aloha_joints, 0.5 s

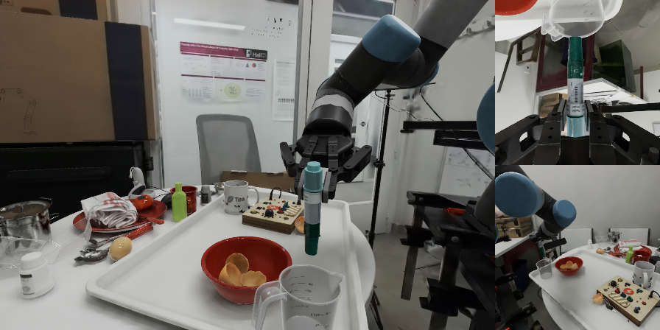R joints -211 -91 147 -104 -42 -320, 314 181 226, 0 87 -49, -100 1 0, 22. Camera 275 488 307, 39 -90 -18, -92 -40 1
[-3.688, -1.587, 2.569, -1.811, -0.731, -5.592, 0.26]

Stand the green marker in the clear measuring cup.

[-3.666, -1.491, 2.595, -1.975, -0.736, -5.535, 0.00]
